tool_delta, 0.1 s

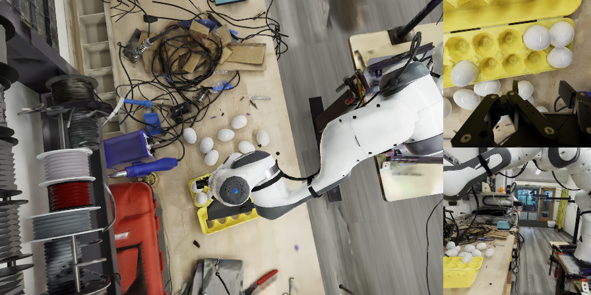R -19 1140 75, -16 98 15, -97 -13 -19, 62. Camera 1263, 0 99 16, 100 0 0

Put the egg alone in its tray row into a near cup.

R517556525495515492501
